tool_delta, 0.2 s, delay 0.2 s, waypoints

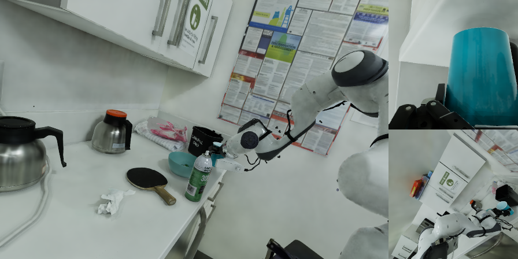R 230 319 1017, -9 53 85, -100 -1 -10, 80. Camera 411, 6 22 97, 96 -29 0

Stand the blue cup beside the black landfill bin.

R508504506500500499501
